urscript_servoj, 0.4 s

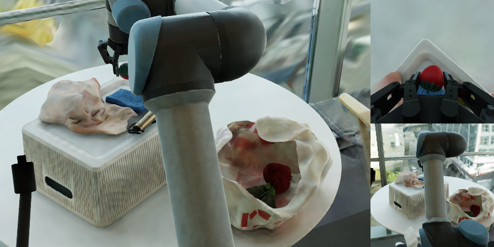R joints -177 -49 60 -111 -93 14, 797 160 218, 18 -4 -98, -20 -98 0, 40. Camera -566 323 939, 82 -19 -55, -23 -97 0
servoj([-3.0953, -0.8606, 1.0529, -1.9375, -1.6186, 0.2419])
rq_move(134)

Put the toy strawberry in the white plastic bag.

servoj([-3.1917, -1.1816, 1.5118, -2.1925, -1.5729, 0.0073])
rq_move(255)
